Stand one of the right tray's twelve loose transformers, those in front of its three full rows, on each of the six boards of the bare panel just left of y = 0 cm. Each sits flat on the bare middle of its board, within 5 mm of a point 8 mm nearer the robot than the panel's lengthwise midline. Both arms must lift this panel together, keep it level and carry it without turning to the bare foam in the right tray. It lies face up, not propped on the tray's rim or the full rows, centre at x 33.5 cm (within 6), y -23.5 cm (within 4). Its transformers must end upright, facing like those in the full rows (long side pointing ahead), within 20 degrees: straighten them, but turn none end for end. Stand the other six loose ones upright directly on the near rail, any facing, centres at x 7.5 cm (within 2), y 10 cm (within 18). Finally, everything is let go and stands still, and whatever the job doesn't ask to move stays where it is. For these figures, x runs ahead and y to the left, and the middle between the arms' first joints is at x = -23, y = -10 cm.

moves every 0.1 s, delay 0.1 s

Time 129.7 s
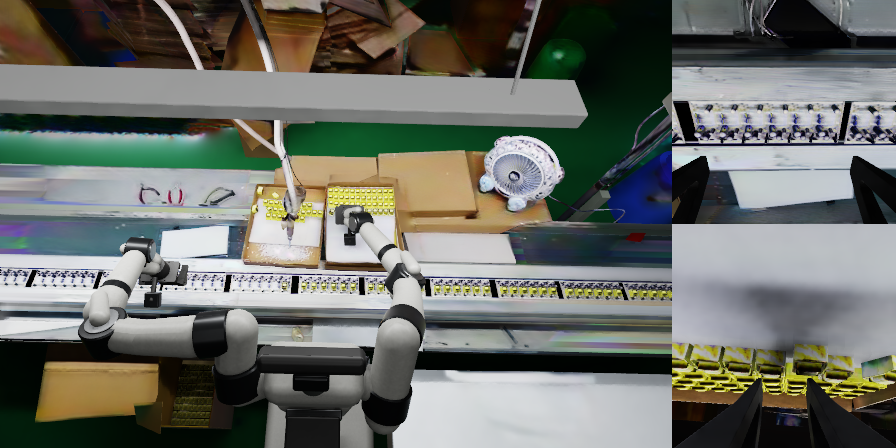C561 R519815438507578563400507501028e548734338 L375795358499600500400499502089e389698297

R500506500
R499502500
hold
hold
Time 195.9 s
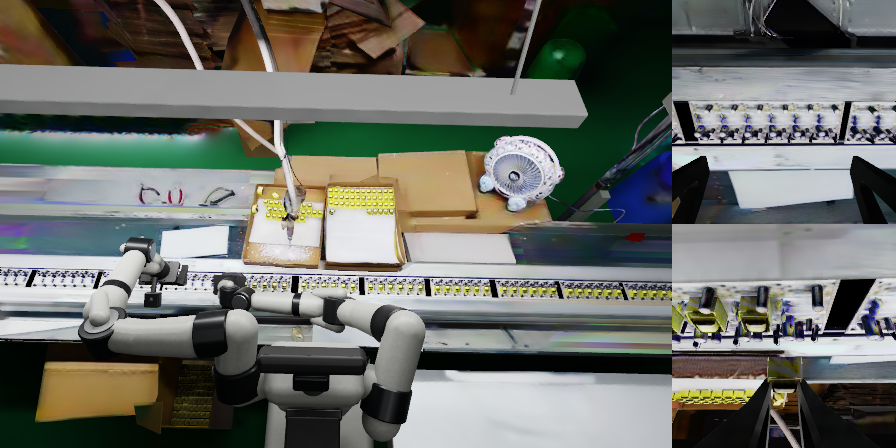C561 R419817371503581558400500505017e505751324 L375795358499600500400499502089e389698297

R494514498
R497507499
R497499500
R496496500
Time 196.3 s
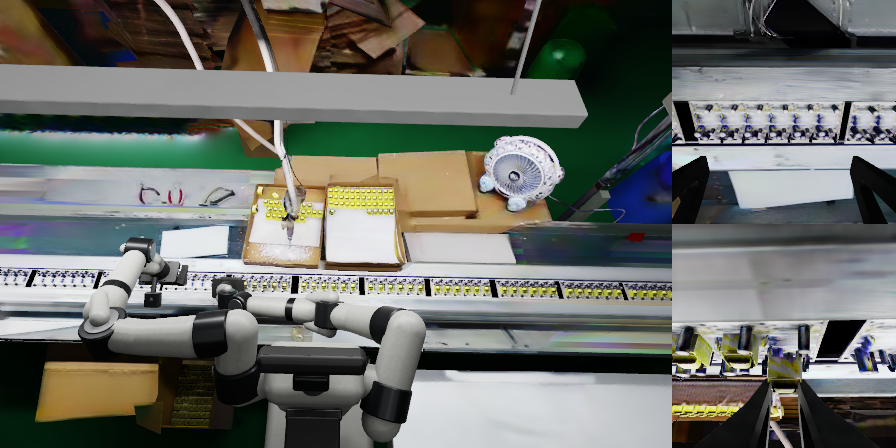C561 R418823370503582558400500505017e501751321 L375795358499600500400499502089e389698297

R497496501
R497496501
R497496501
R497497501
R498498500
hold
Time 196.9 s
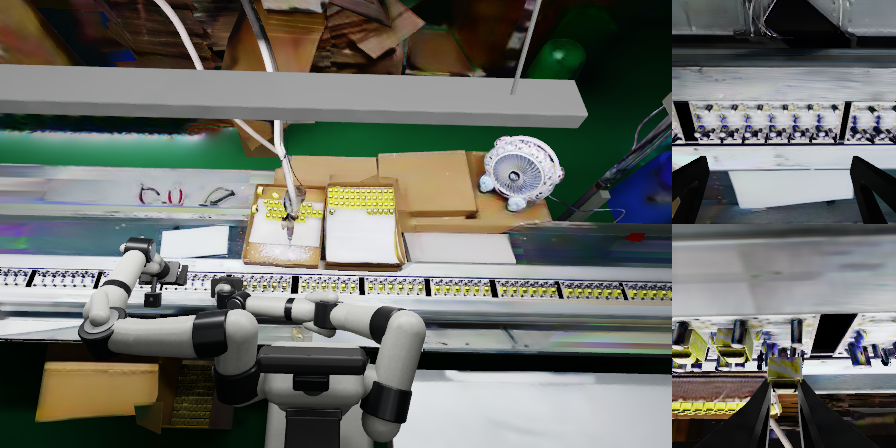C561 R417822371503581558400500505017e500751321 L375795358499600500400499502089e389698297

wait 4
R501502500
R501503501
R500504500
R500505500
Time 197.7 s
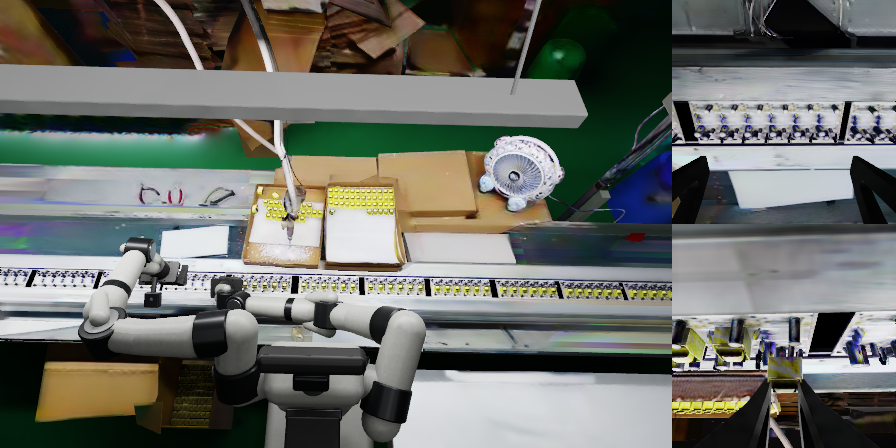C561 R417822371502581559400499505017e500751321 L375795358499600500400499502089e389698297

R499504499
R498504500
R498506500
R499507499e496506493
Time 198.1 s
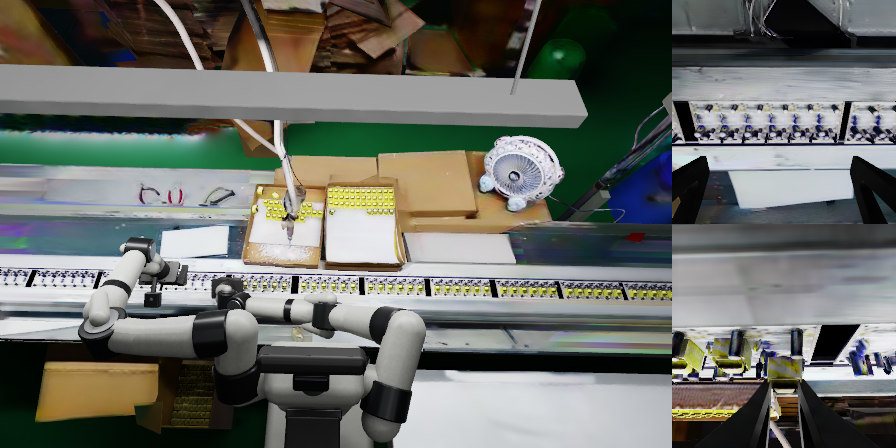C561 R417824371503581559400500505017e499751321 L375795358499600500400499502089e389698297

R499508499e497507493
R500508497
R500505497
hold
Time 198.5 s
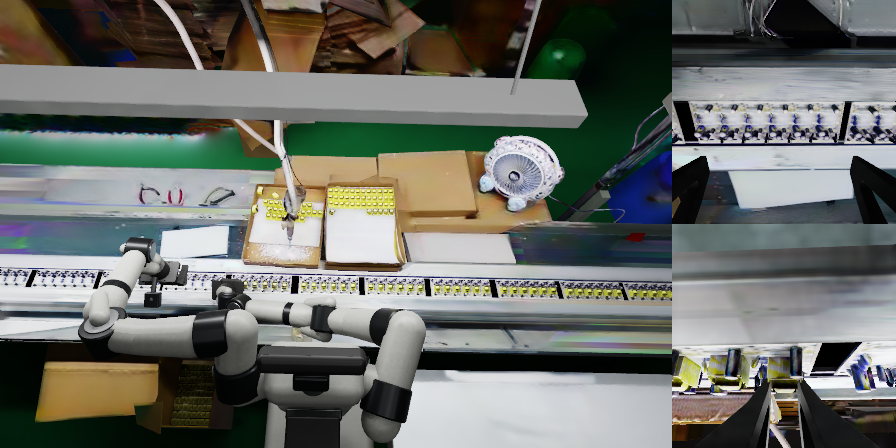C561 R417827371502581559400499505017e498753319 L375795358499600500400499502089e389698297

hold
hold
R500500500499500499514
R500500500499500500512
R500500500499500500510
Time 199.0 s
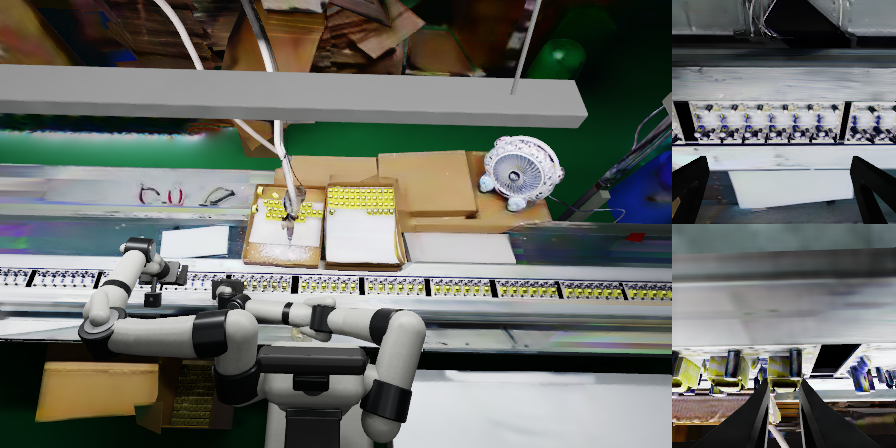C561 R417827371503581559400499505023e498753319 L375795358499600500400499502089e389698297

hold
hold
hold
R500495500
R500489500
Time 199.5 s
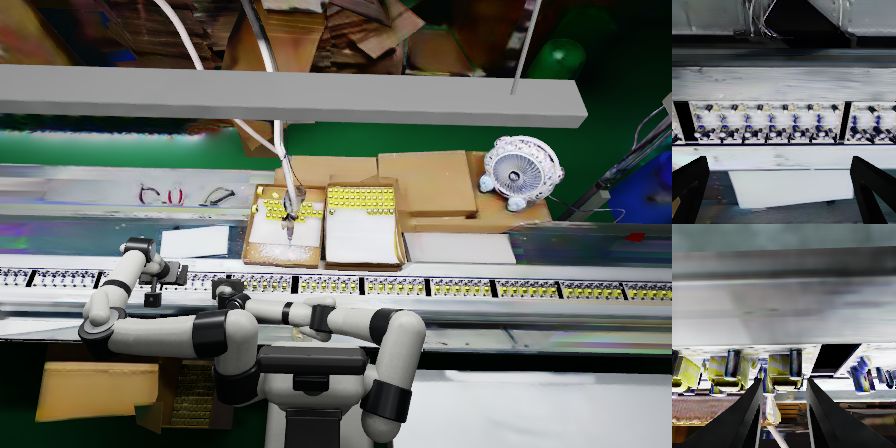C561 R417827371502581558400499505028e499753319 L375795358499600500400499502089e389698297

R503480502
R510477504
R532481512497502499500
R552486518494504499500
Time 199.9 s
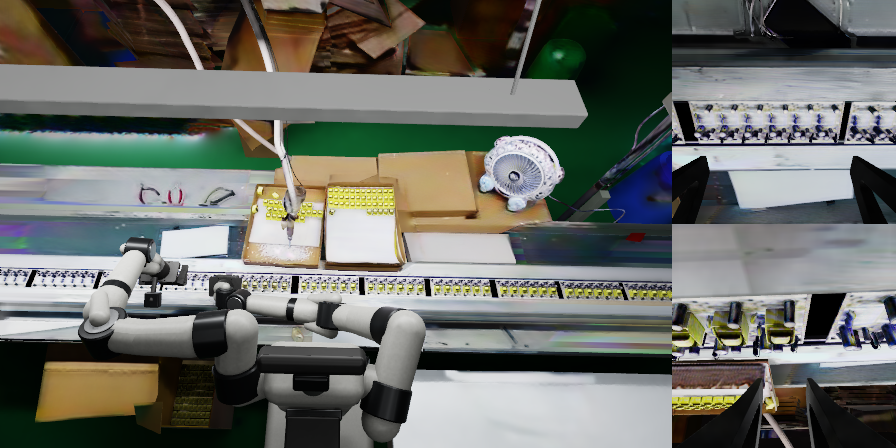C561 R417817371500582557400497505028e505753322 L375795358499600500400499502089e389698297

R569492525493505497500
R574494524492505497500
R574492524493505498500
R573491523493504498500
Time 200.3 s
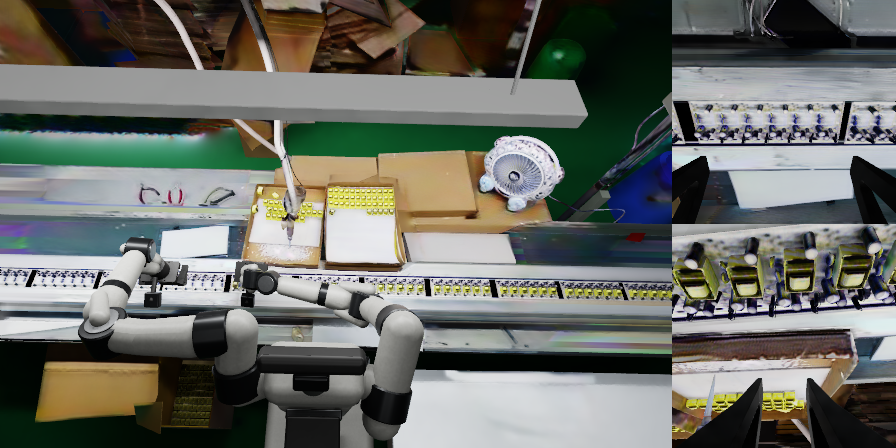C561 R441812379503588548401498511028e527753328 L375795358499600500400499502089e389698297

R574496524496502498500
R575498525
R574500523
R573500524
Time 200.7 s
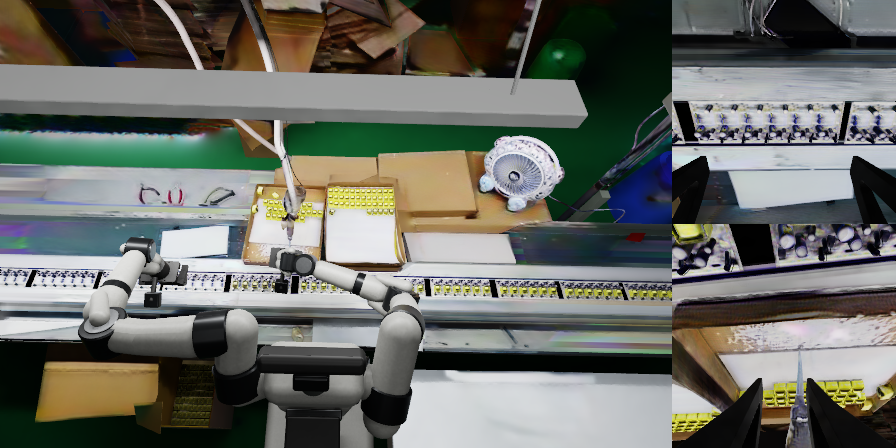C561 R469809388505590544401499513028e549748329 L375795358499600500400499502089e389698297

R571499529501502499500e542474495
R569499531502502499500e536475494
R566499536505502499500
R564500539506503500500
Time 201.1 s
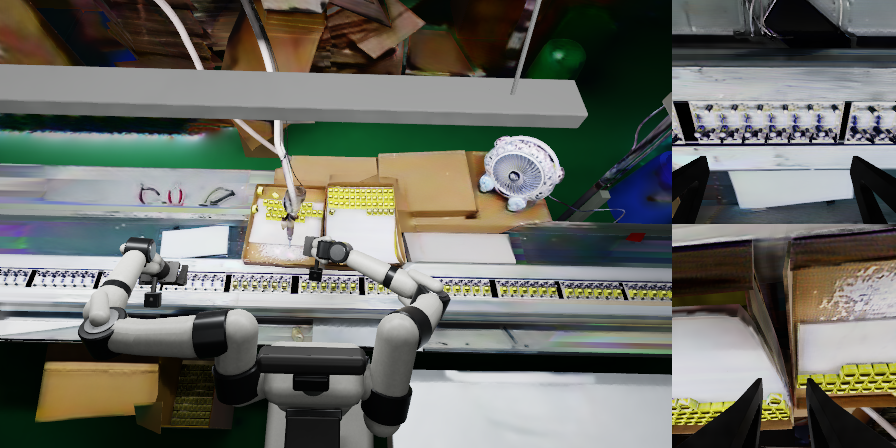C561 R495808399505589546401498514028e565740327 L375795358499600500400499502089e389698297

R564503540507504500500
R564502540507504500500
R562501540507503500500
R561501540507503500500
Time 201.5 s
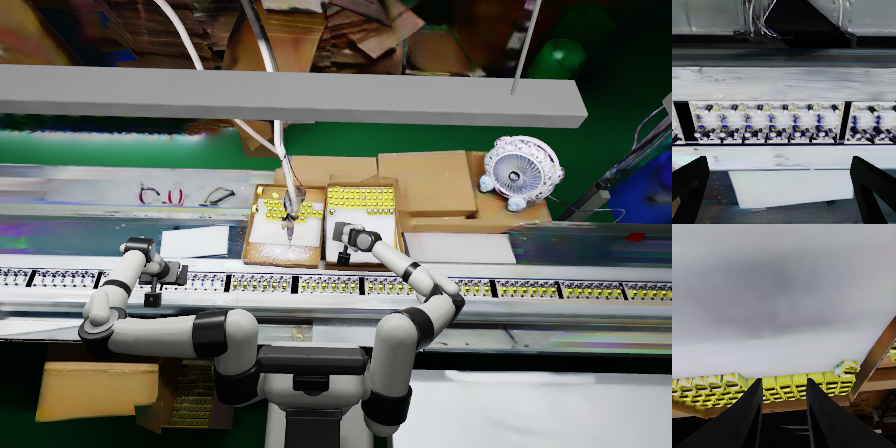C561 R520809415505584554402495518028e572736325 L375795358499600500400499502089e389698297

R559501540507503500500
R556501539506503500500
R539504538504502500500
R519506538
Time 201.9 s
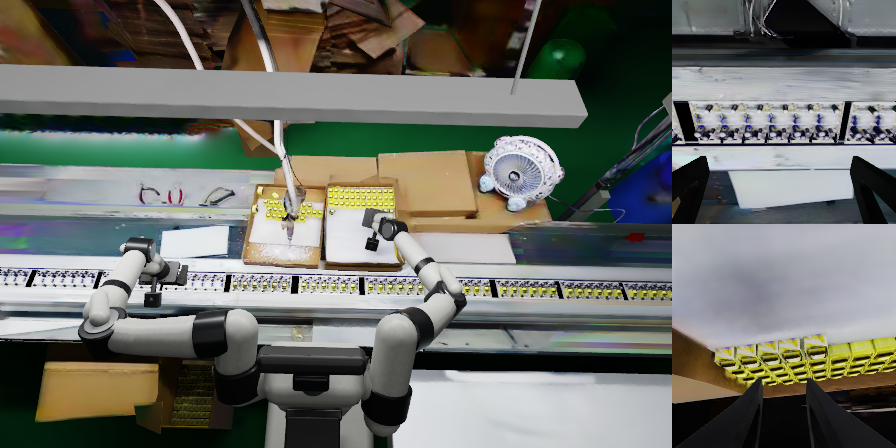C561 R546810431509579561403494523028e570734327 L375795358499600500400499502089e389698297

R501509530
R494510522
R491511512501499501500
R490510505
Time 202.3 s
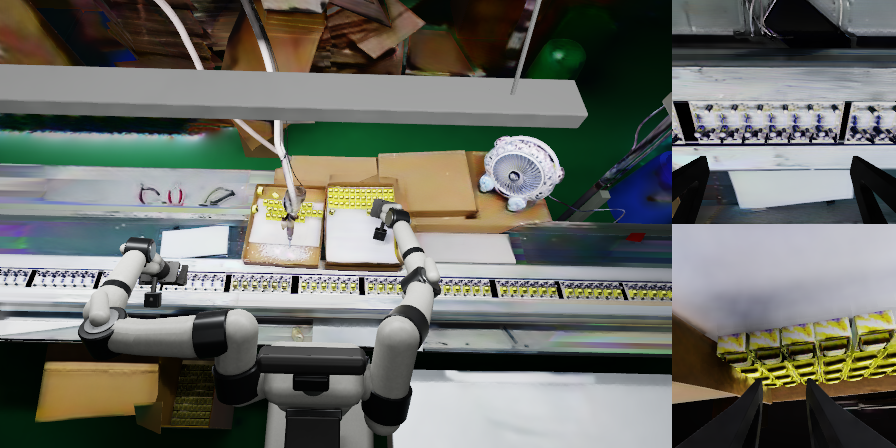C561 R551814442509578562403493523028e557735335 L375795358499600500400499502089e389698297

R494508502502499500500
R498508501
R499506499
R498502500
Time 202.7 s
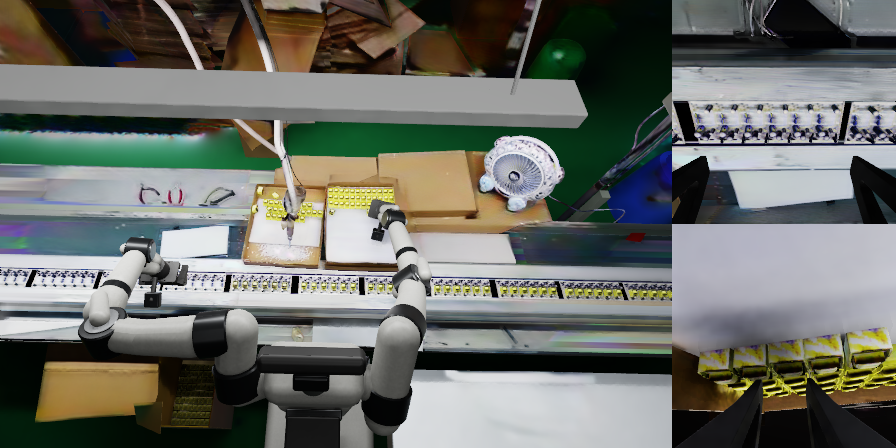C561 R550816443509577563403493522028e552735337 L375795358499600500400499502089e389698297

hold
hold
hold
hold
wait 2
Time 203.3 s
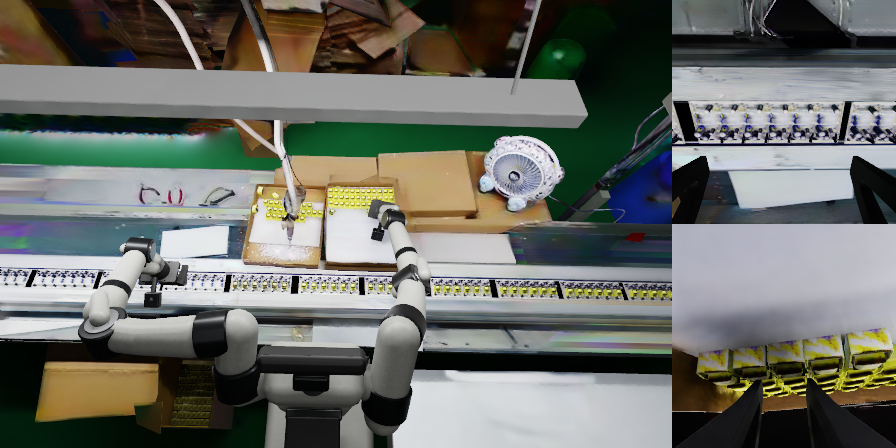C561 R550816443509577563403493522028e552736337 L375795358499600500400499502089e389698297

hold
R502502500
R504503500
R503503497
R502504493
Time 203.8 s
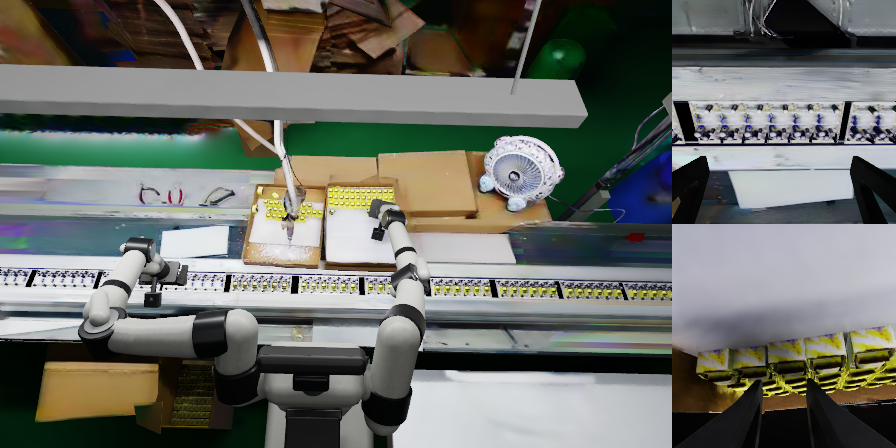C561 R550816444508576564403492522028e552736337 L375795358499600500400499502089e389698297

R503504489498500500500
R505504487497501500500
R507505487496501500500e513497495
R508505486496501499500e512496495
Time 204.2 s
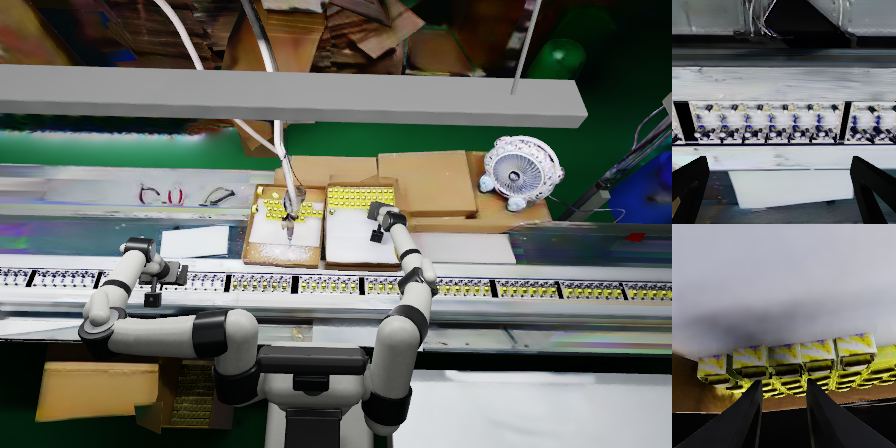C561 R548816441507577563403491521028e557736335 L375795358499600500400499502089e389698297

R507503488496500499500
R508504488496500499500
R506496492
R506489494
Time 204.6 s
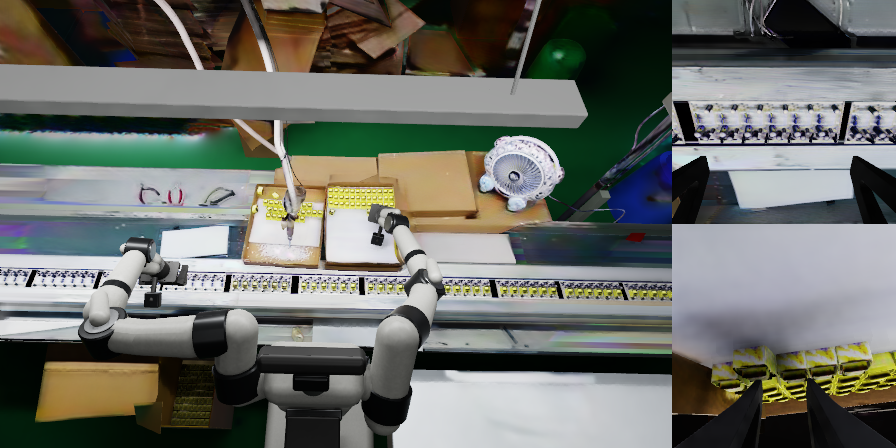C561 R549816437506580560403491521028e560734333 L375795358499600500400499502089e389698297

R506488498
R505488501
R505491501500497498500
R504495499500493497500
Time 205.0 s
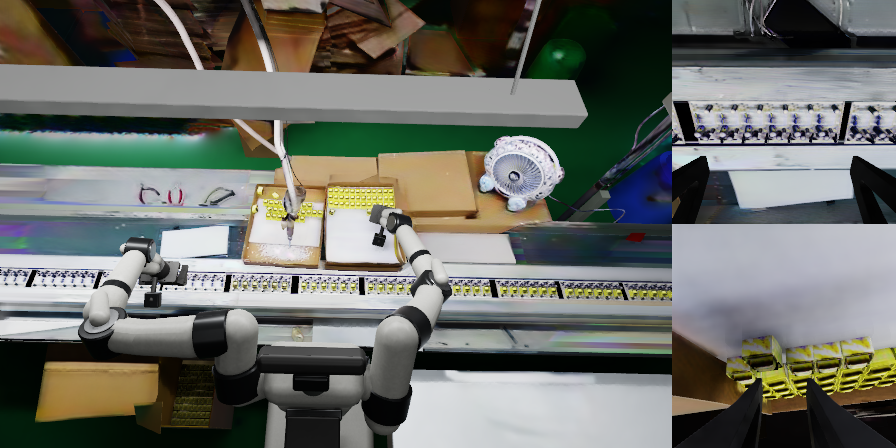C561 R550814435507581559403492522028e563733332 L375795358499600500400499502089e389698297

R507498498499489495500
R510498497498486494500
R508499500499490495500
R503500501500495497500
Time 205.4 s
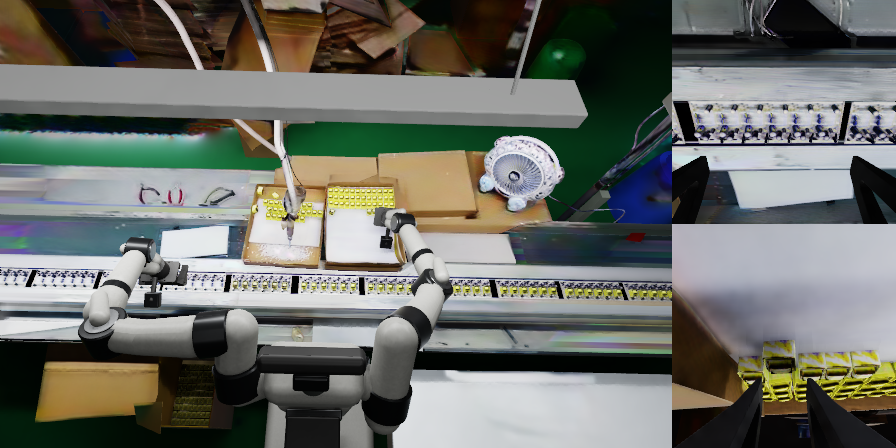C561 R553815434503582558400498508028e564731333 L375795358499600500400499502089e389698297

R497500501
R498498502
R500498502
R500497502
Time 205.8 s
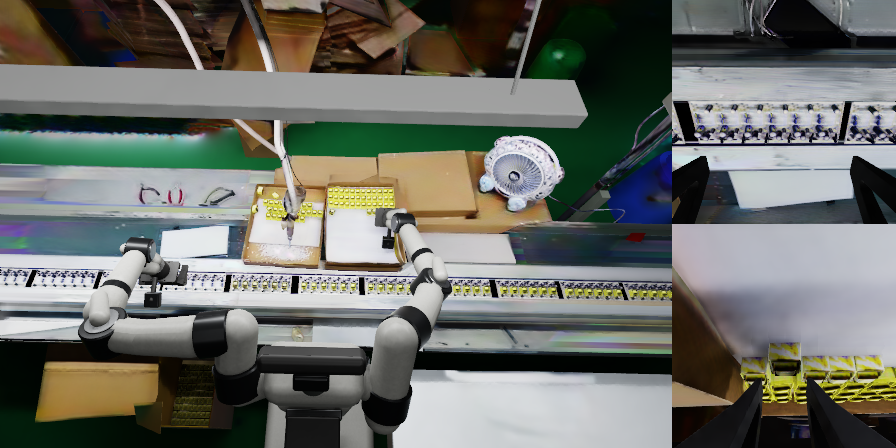C561 R553815434502582558400499505028e563731333 L375795358499600500400499502089e389698297

R500497502
R499497502
R499498501
hold
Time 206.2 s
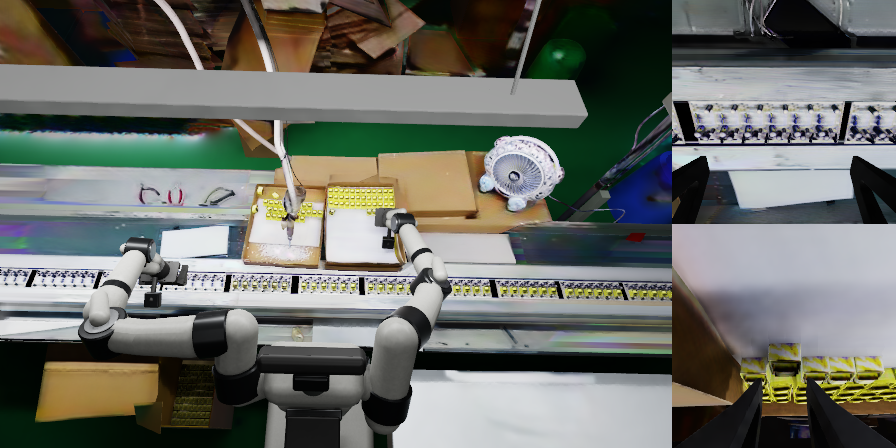C561 R553815434502582558400500504028e563731333 L375795358499600500400499502089e389698297

R500498501
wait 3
R500501501500498500509
R501503502500497500509
R500506501501498500506
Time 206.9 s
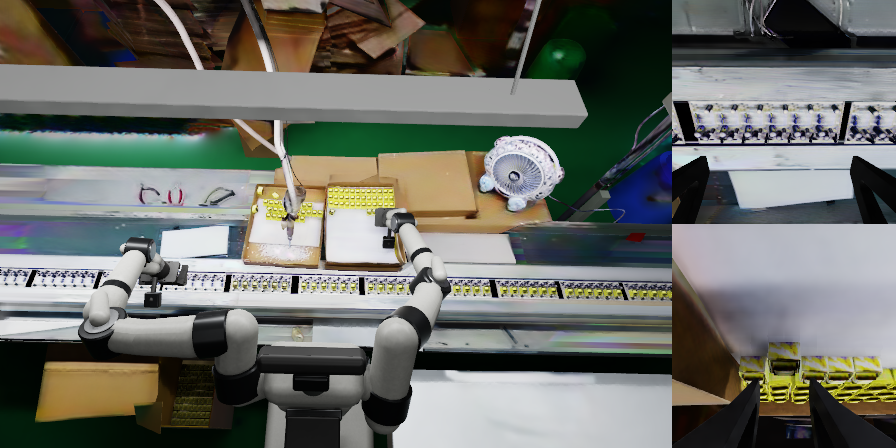C561 R553815434502582558400500502033e562731333 L375795358499600500400499502089e389698297

R499507501
R498507501
R499509500
R500506500
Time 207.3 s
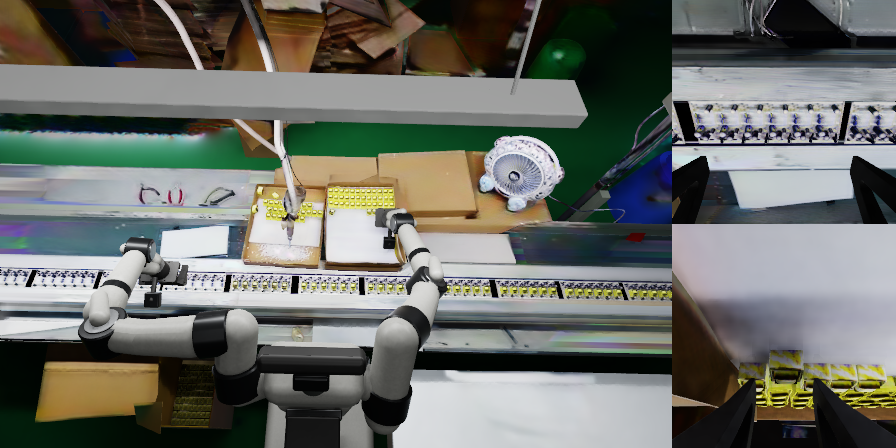C561 R553817434501581558400501501036e560731334 L375795358499600500400499502089e389698297

R499502501
hold
hold
hold
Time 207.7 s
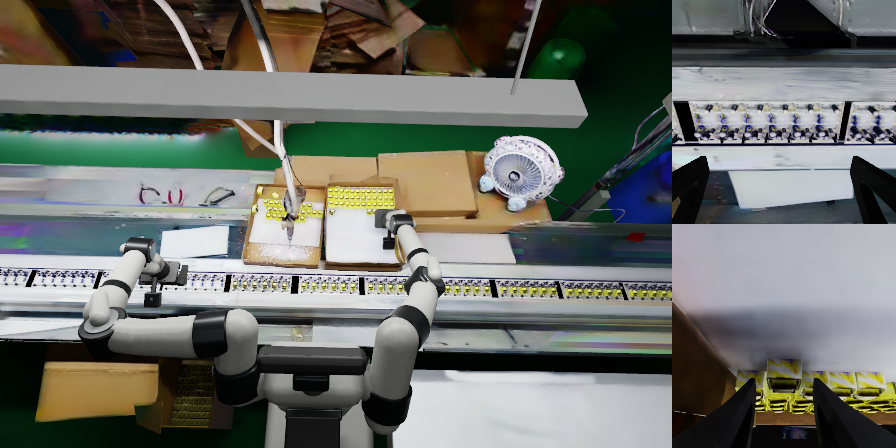C561 R552818434501582558400501501036e560732334 L375795358499600500400499502089e389698297

hold
hold
R500501500501500501474
R500501499501500501474
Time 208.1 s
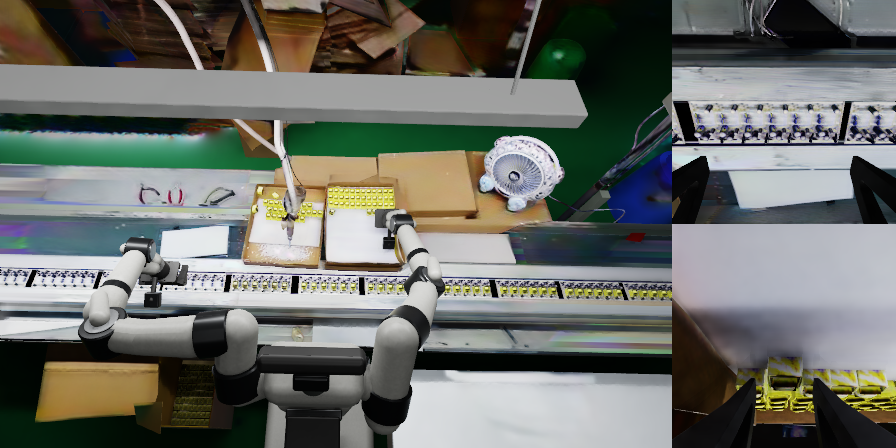C561 R553818435501581559400500501031e560732334 L375795358499600500400499502089e389698297

R501501499500500500485
R501500499500500500493
R500500499500500500493
R502500500500500500493
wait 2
R500495498
R500489497
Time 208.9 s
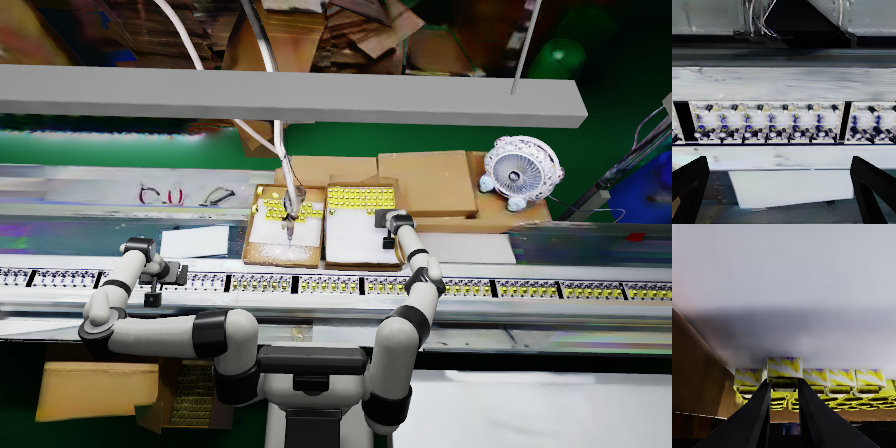C561 R552818435500581559400499500018e561732334 L375795358499600500400499502089e389698297

R502484488
R505478482
R497480470
R489484462
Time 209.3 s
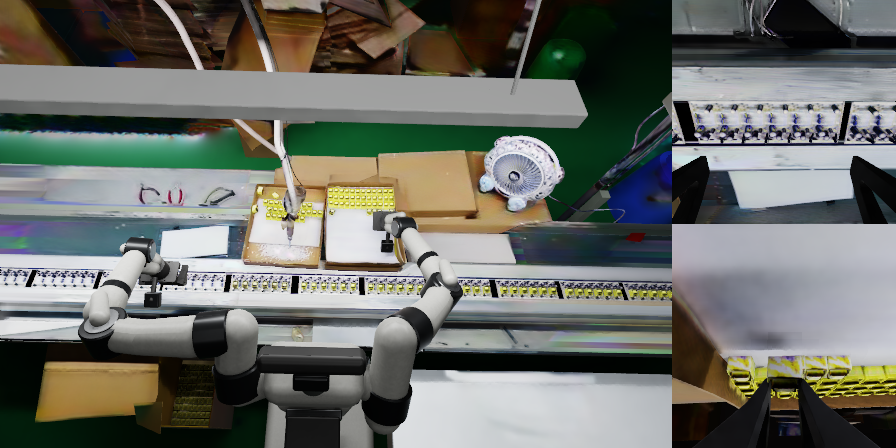C561 R549812428499581559400498500018e570729328 L375795358499600500400499502089e389698297

R465491462
R451495469
R440495473
R437496472
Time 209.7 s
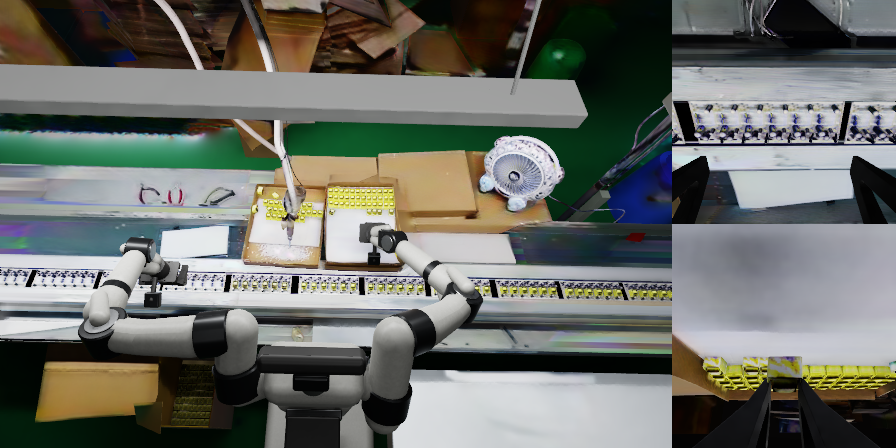C561 R534808414501580559400500501018e578725322 L375795358499600500400499502089e389698297

R436498471
R434498471
R432497471
R433497471
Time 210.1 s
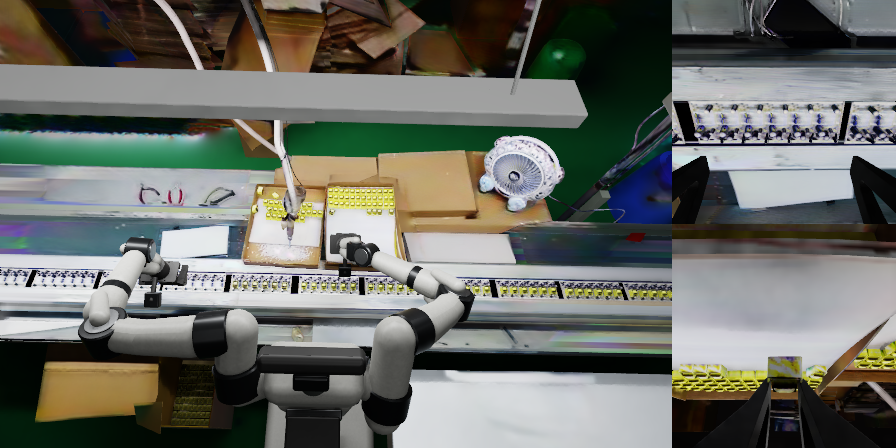C561 R510807403501580560400501501017e574730324 L375795358499600500400499502089e389698297

R433499468
R435501466
R436503464
R436503463
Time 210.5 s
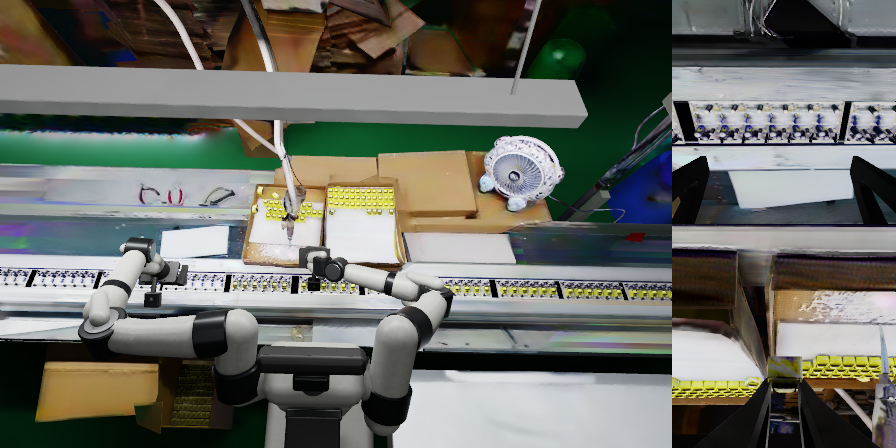C561 R485808390501581559400500502017e564738327 L375795358499600500400499502089e389698297

R436505464
R437507465
R438508466
R436508465
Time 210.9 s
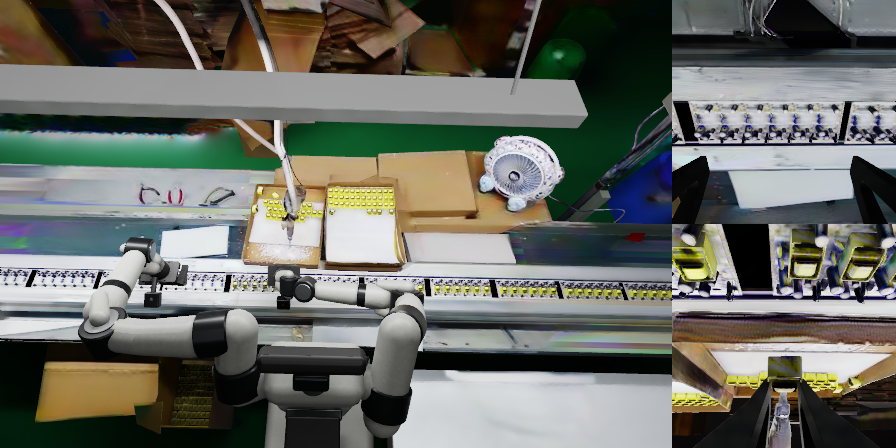C561 R461812376501581559400500501017e548749328 L375795358499600500400499502089e389698297

R437507466
R438507466
R453512471
R467517476
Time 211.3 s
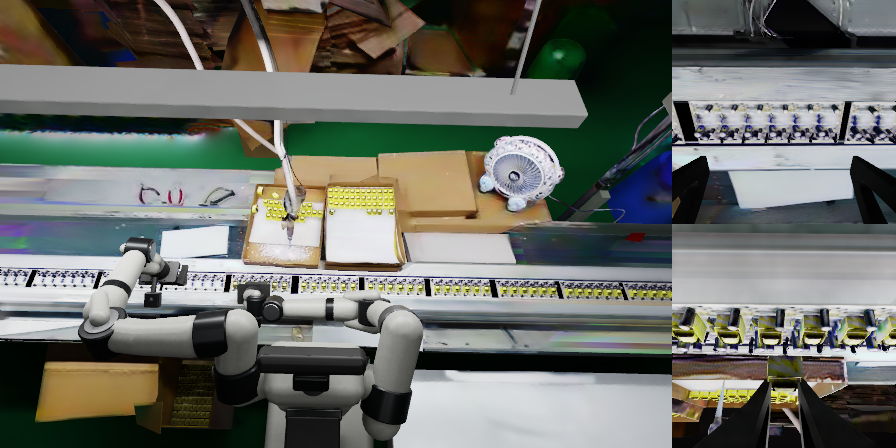C561 R437816363500581559400500501017e529757324 L375795358499600500400499502089e389698297

R485520487
R494521493
R497514499
R496508500
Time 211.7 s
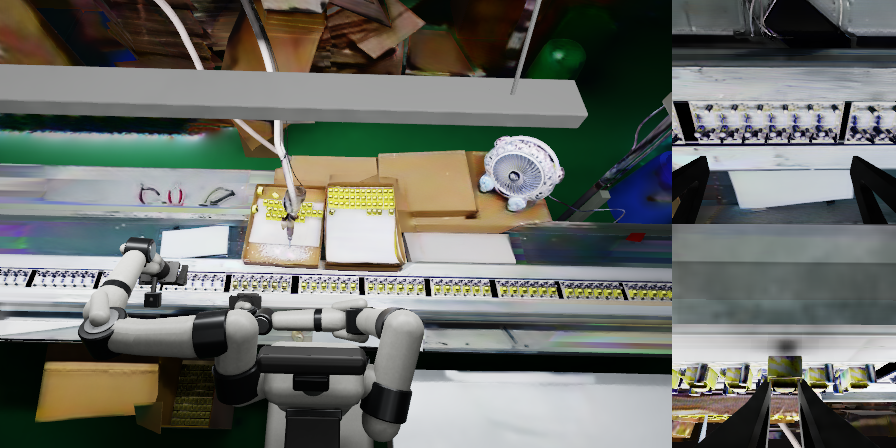C561 R433825357501581558400500501017e521761320 L375795358499600500400499502089e389698297

R495502500
R497499501
R498499501
R498499501
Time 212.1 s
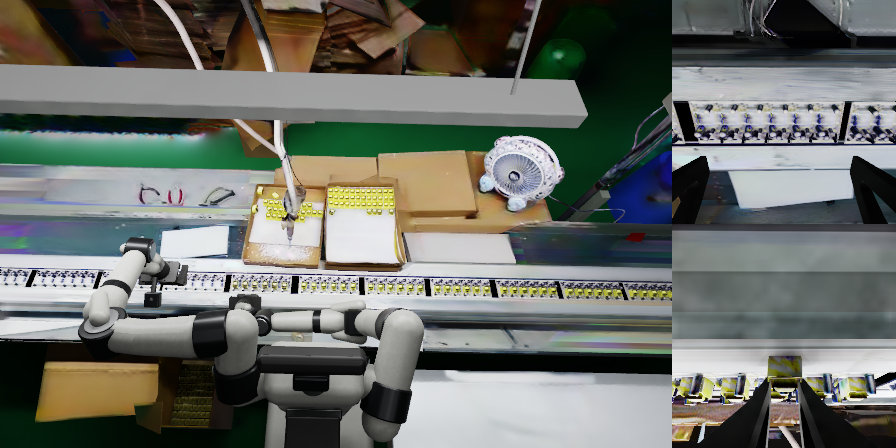C561 R432827357501581558400500501017e520762319 L375795358499600500400499502089e389698297

R498499501
R498499501
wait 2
R499499500500501500514
R500500500500501500512
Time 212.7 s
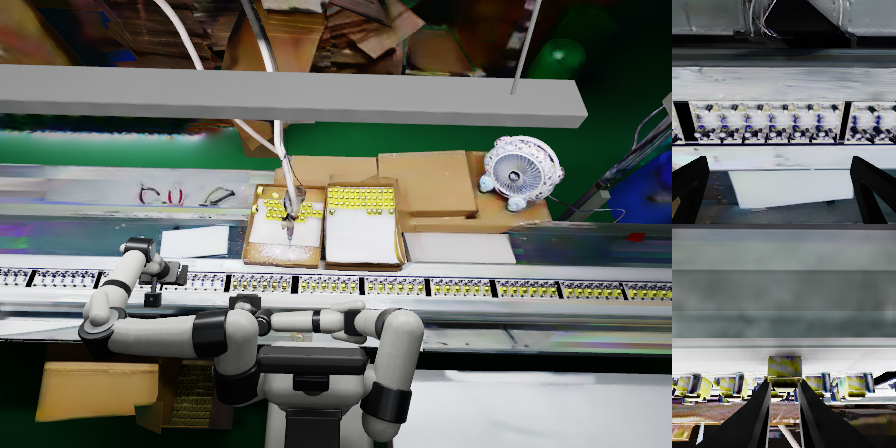C561 R432827358500581559400500501019e520762319 L375795358499600500400499502089e389698297

R500500500500500500509
hold
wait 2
R501495500
R501489500
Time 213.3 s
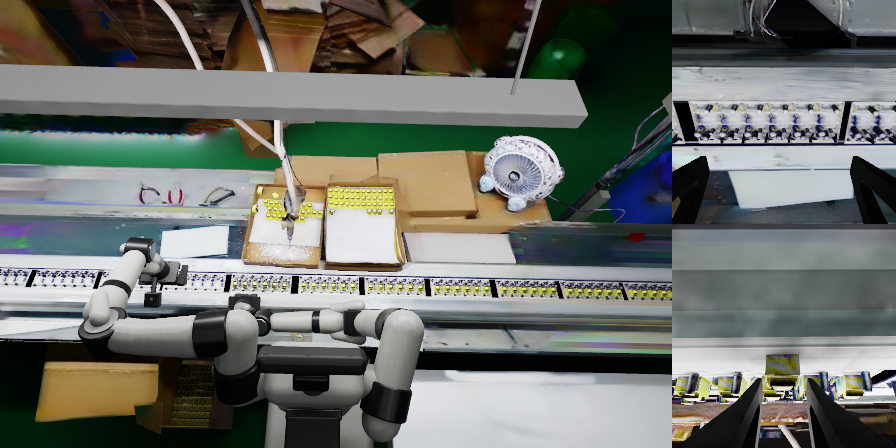C561 R431826357500581559400499502028e520761319 L375795358499600500400499502089e389698297

R503480503
R507476506
R527481517498501499500
R545486529497502499500
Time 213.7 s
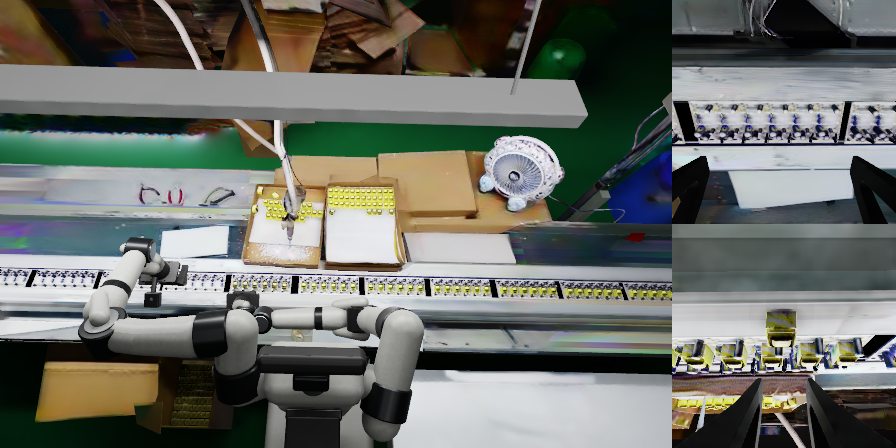C561 R432818358498581559400497501028e524759322 L375795358499600500400499502089e389698297

R561492539497503497500
R565493539496502497500
R563490539496502499500e551470513
R563489539497502499500e548468510
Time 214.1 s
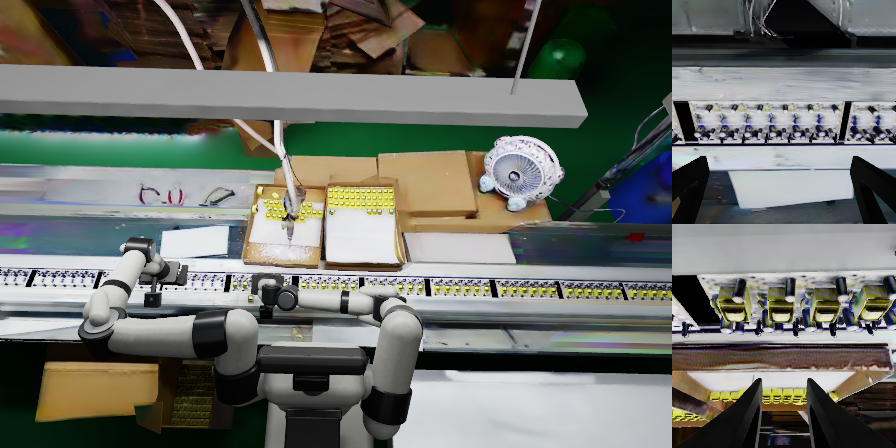C561 R454813372501584554400499504028e542753327 L375795358499600500400499502089e389698297

R564490541
R564491541499501499500
R564494539
R563495540
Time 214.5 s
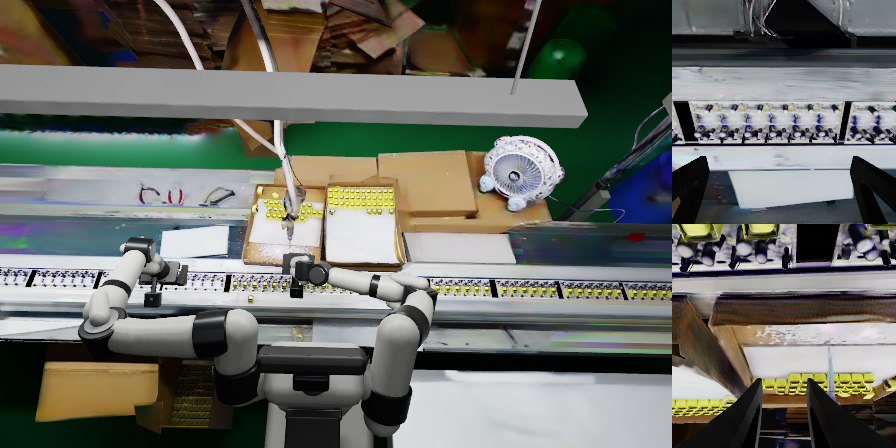C561 R478809387502585552400499506028e559741329 L375795358499600500400499502089e389698297

R560497542501502501500
R560499544503503501500
R560502544503504501500
R558502544504504501500
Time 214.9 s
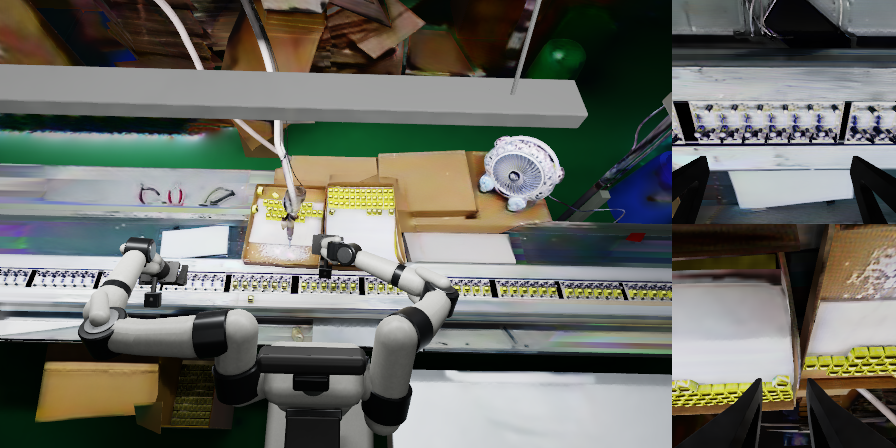C561 R501808404502584555400497508028e568734327 L375795358499600500400499502089e389698297

R557500546505504501500
R557499545505503501500
R554500544504503501500
R551501543504503501500
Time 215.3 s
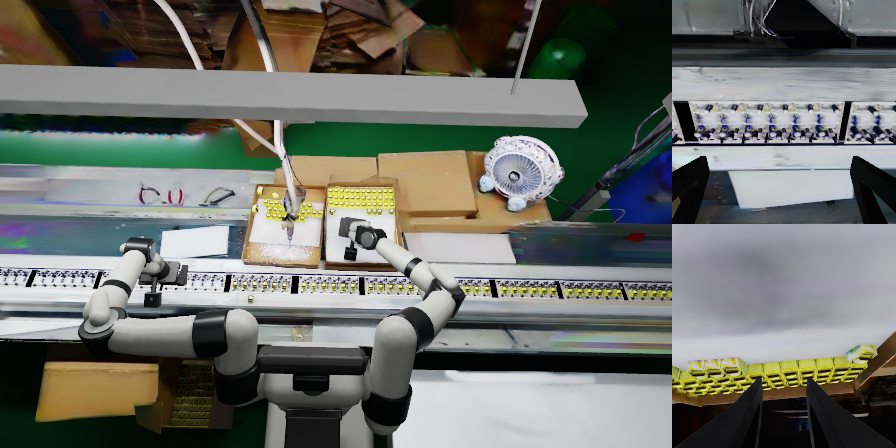C561 R525809422503580560401494513028e570732328 L375795358499600500400499502089e389698297

R532504541503502501500
R514506538
R498509529
R492510522
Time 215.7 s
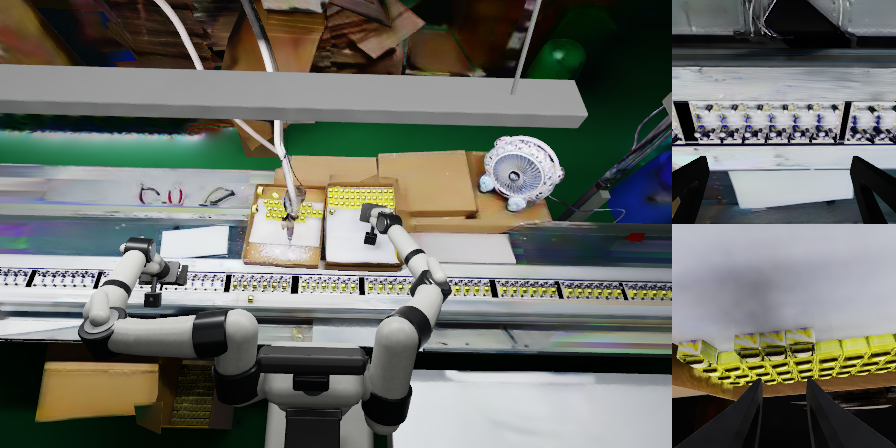C561 R541812438506578563402495517028e561733333 L375795358499600500400499502089e389698297

R490511511
R489510503
R492508500501499502500
R496507499
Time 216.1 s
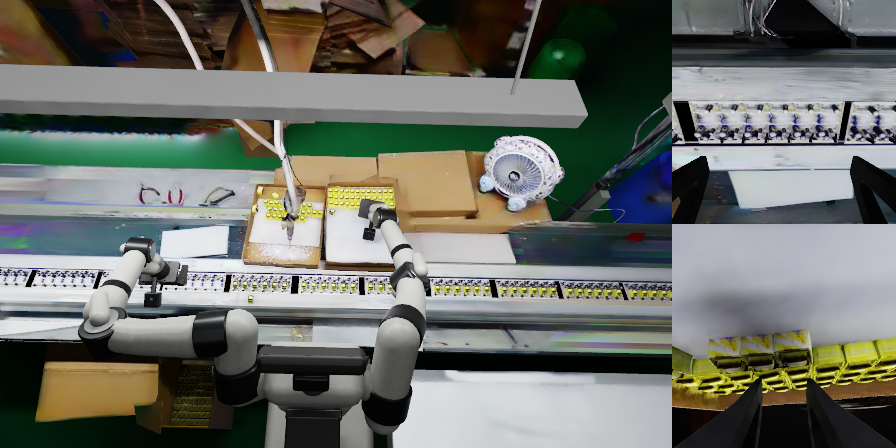C561 R539815443505577563401494515028e550733338 L375795358499600500400499502089e389698297

R500506499
R500502500
hold
hold
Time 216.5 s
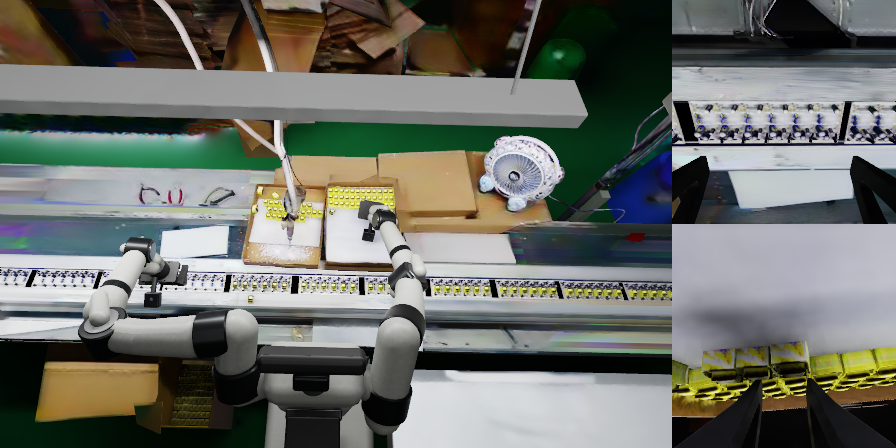C561 R539816443504577564401493515028e550734338 L375795358499600500400499502089e389698297

hold
R502502500
R504503500
R503504496
R502505492
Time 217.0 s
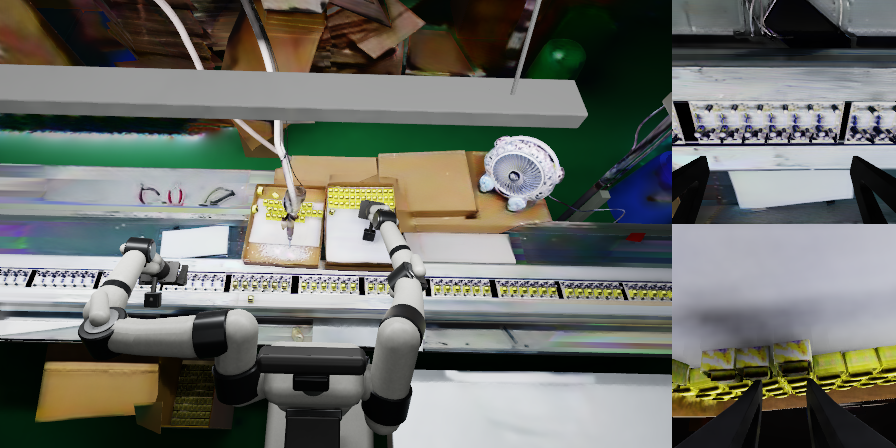C561 R539816443504577564401492515028e550734338 L375795358499600500400499502089e389698297

R503504489498500500500
R506505487496501500500
R506505486496501500500
R505505485495500499500
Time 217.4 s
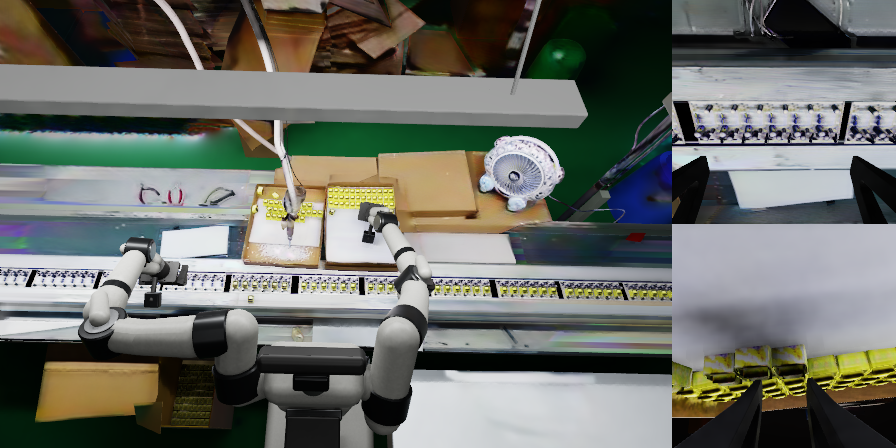C561 R539816441503577564401492514028e554734336 L375795358499600500400499502089e389698297

R505505485495500499500
R505504486496500500500
R504497490497500500500
R504490494
